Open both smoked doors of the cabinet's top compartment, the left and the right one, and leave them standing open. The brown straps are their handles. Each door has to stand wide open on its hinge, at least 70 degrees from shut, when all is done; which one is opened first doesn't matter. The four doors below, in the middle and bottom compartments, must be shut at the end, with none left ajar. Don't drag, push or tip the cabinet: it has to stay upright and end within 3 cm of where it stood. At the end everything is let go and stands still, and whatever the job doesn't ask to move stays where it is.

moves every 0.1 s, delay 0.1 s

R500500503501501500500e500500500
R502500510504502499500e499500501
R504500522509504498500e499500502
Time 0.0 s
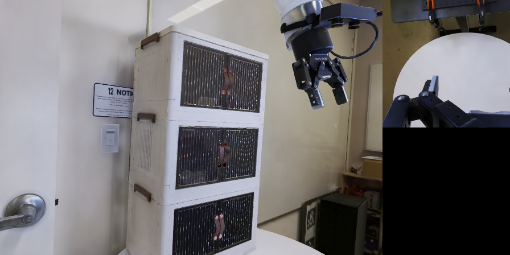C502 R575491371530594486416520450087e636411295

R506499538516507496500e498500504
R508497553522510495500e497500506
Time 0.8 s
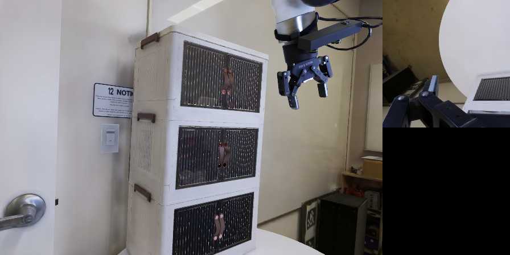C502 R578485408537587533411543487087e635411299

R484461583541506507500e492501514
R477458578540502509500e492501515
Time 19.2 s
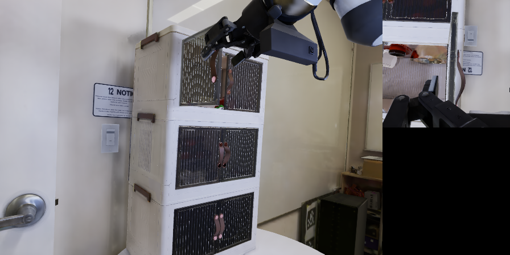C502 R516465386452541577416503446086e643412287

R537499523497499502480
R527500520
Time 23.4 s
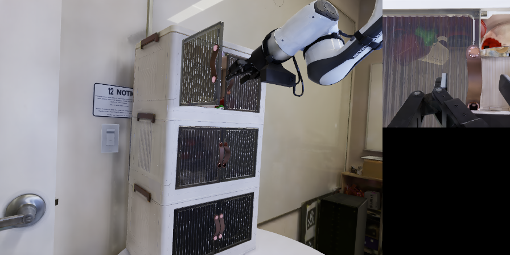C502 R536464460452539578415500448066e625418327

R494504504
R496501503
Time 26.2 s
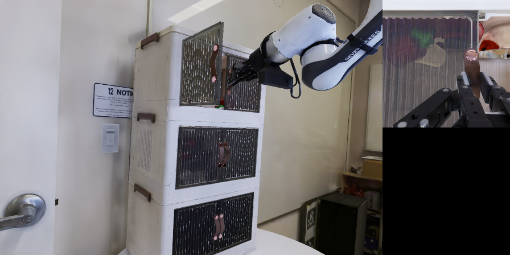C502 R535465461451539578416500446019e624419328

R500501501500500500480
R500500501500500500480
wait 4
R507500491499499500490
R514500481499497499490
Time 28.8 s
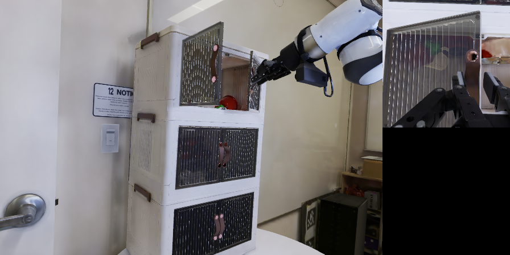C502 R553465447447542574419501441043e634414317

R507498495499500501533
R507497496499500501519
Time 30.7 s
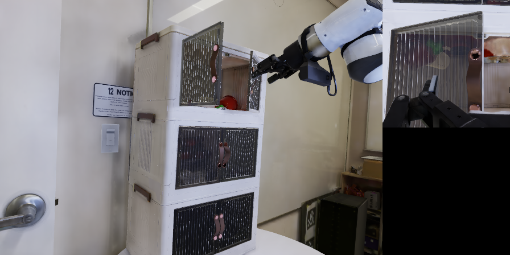C502 R554464448447541574419501442087e634414317

R493503538500505501500
R509503527499505501500
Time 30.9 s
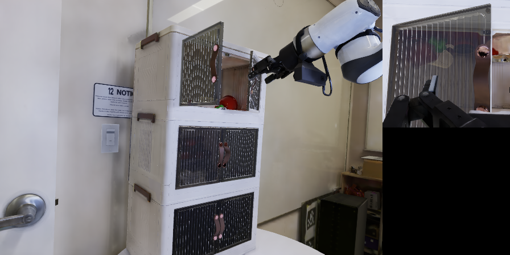C502 R553465453449541575418501443087e633415320

R523501516499505501500
R533500507499505501500
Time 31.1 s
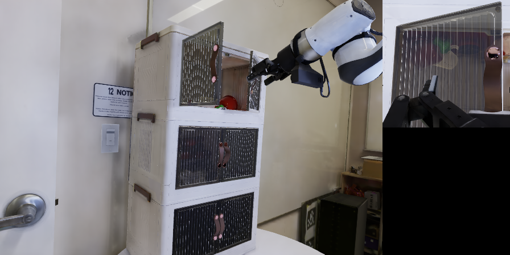C502 R556465455451541576416501445087e633415321

R539500501499505500500
R550499500499507499500
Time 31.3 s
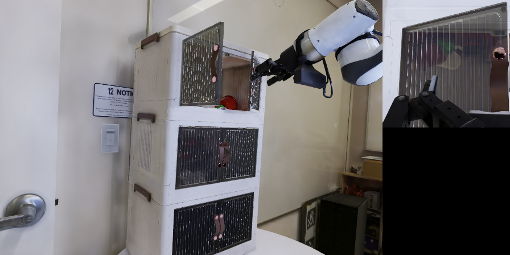C502 R558465454450541576416499445087e633415320

R560499501499508499500
R563499504500509499500
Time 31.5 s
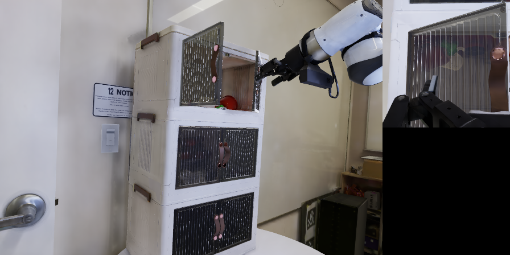C502 R563465452451542576416500446087e635414318

R567499509500511499500
R568498515500512499500
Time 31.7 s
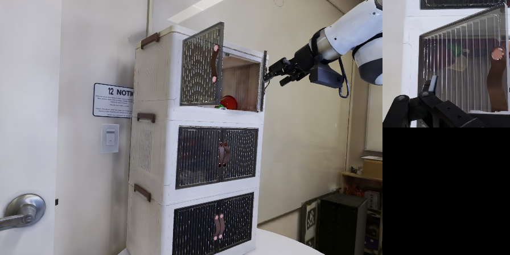C502 R570465451452542577415499448087e637413315

R565498519501512499500
R563498525501511498500
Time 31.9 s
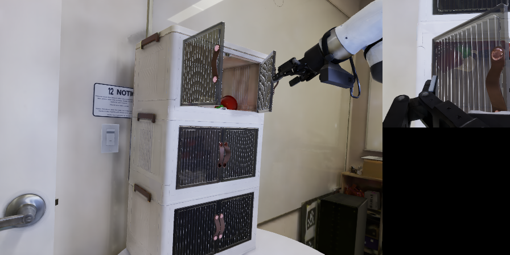C502 R578465451455543579413498451087e639413312

R562498528501511498500
R556498529501510499500
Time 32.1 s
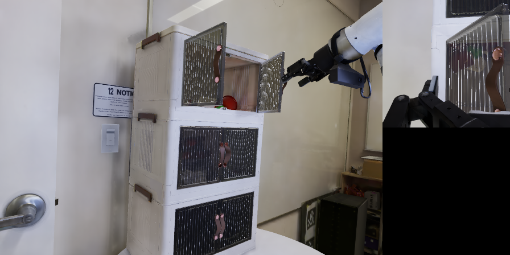C502 R587465452459543581411499455087e640412311

R552499532501509499500
R548499534501508499500
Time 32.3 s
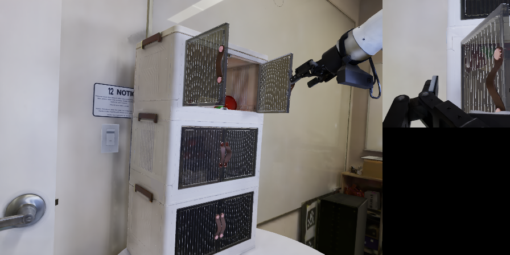C502 R595465455463542583409499460087e641412311

R541499535501507499500
R527500515501504499500
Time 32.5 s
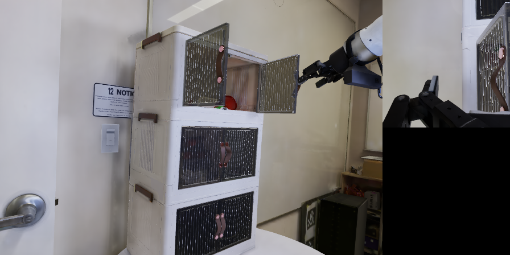C502 R603464457467542585407499464087e642413311

R515501497
R506501487
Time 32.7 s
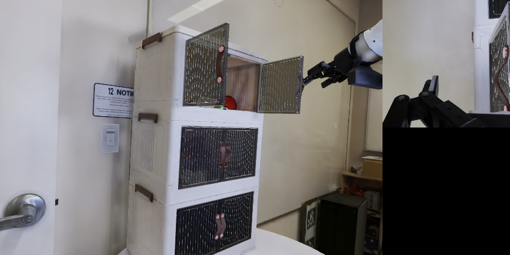C502 R606464459469542585406500466087e642413312

R503502478
R503500474499500499500
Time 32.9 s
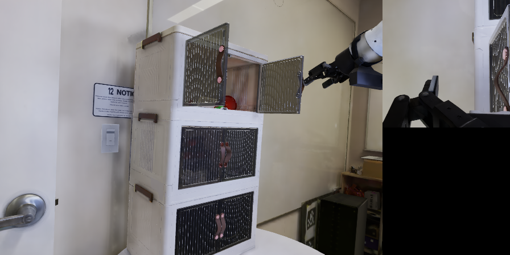C502 R606465457468542585406500465087e643412310

R503499475
R503499478
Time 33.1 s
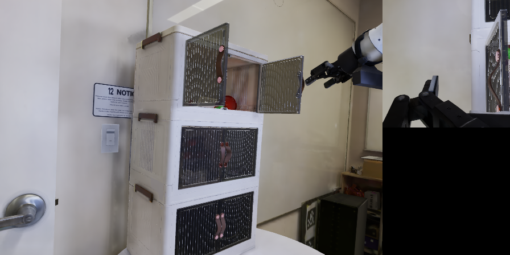C502 R606465453467542585407500464087e643412307

R504500482
R504501485
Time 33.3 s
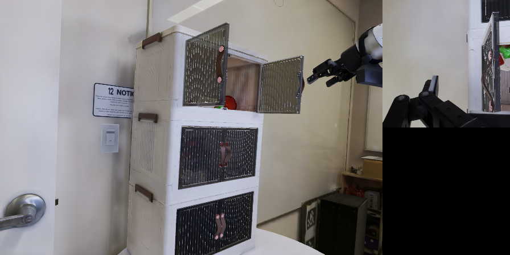C502 R606464450467542585407499464087e644412304

R504502488
R504501489
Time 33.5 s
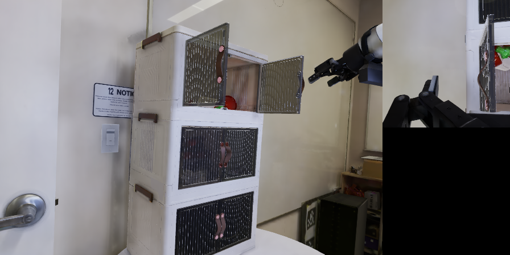C502 R606464448467542585407499464087e644412302

R504501489
R504501491e507500488
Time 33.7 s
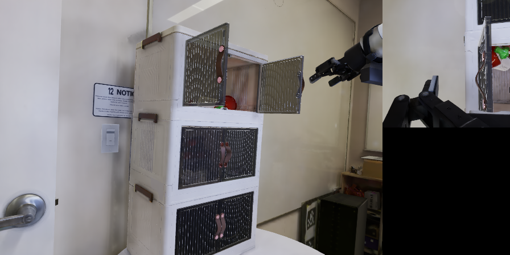C502 R606464447467542584407499464087e645411301

R504501494e506500491
R503500496
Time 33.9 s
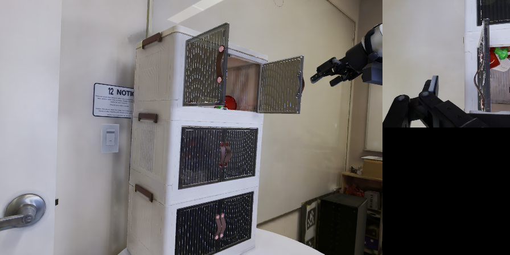C502 R606465446467542585407499464087e645411300

R502500498
hold
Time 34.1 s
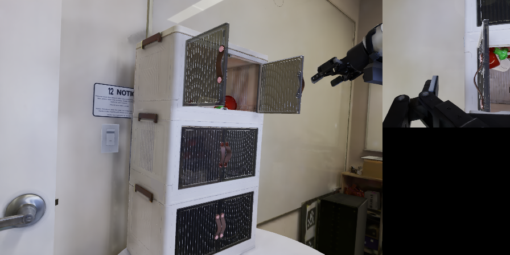C502 R606465445467542585407499464087e646411299

hold
hold
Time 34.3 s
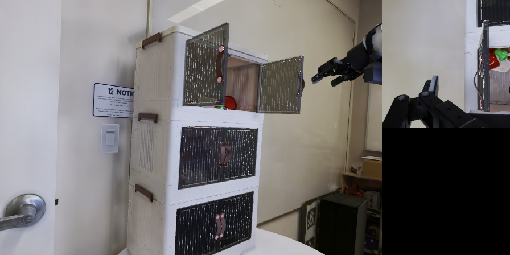C502 R607465445468543585406500465087e646412299

R501497501
R500497501
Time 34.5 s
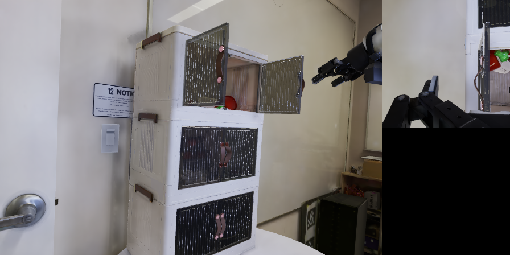C502 R607465444469543585406500465087e646412298

R499497502
R499498503
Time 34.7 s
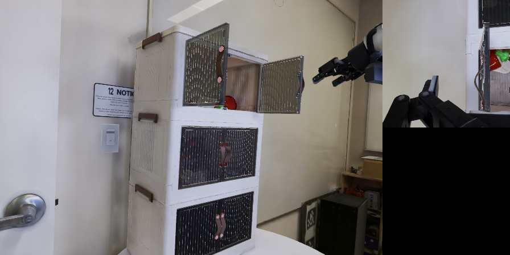C502 R607465444469543585406500465087e646412298

R498499503
R499500503
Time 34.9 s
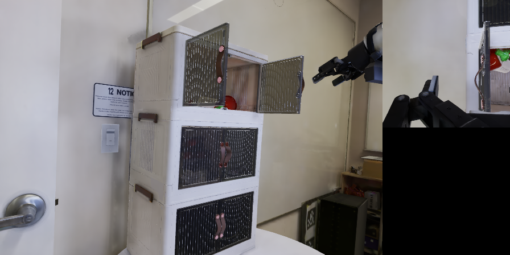C502 R607464444469543585406500465087e646412298

R499501502
R499501502
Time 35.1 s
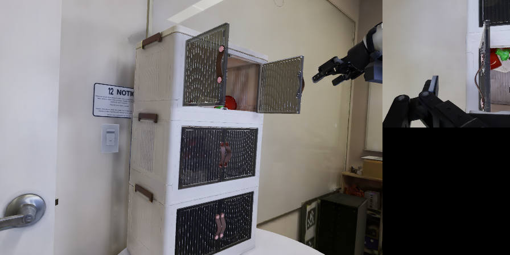C502 R607464445469542585406500465087e646412298

R499501502
R499501502
R499502502
R499502502
R499502502
R499502502
R499502501
hold
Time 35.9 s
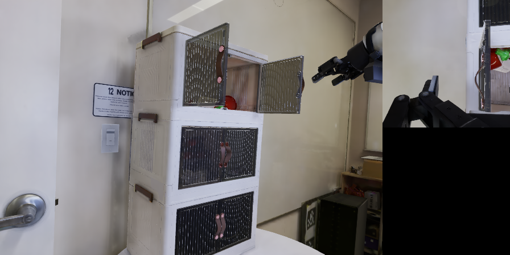C502 R607465445469543585406501465087e646412298

hold
hold
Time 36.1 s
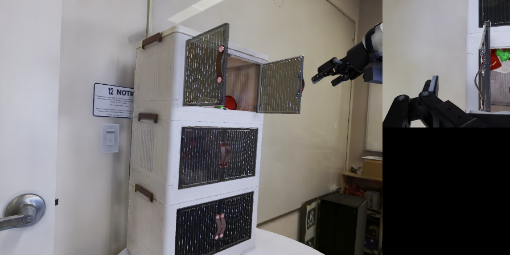C502 R607465445469543585406501465087e646411298

hold
hold
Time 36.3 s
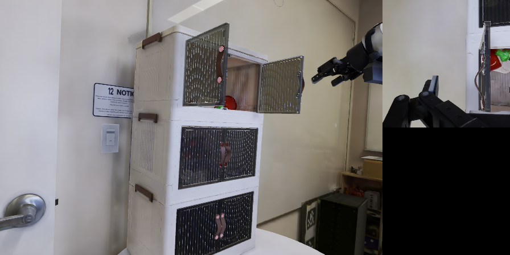C502 R607465445469543585406501465087e646411298

done
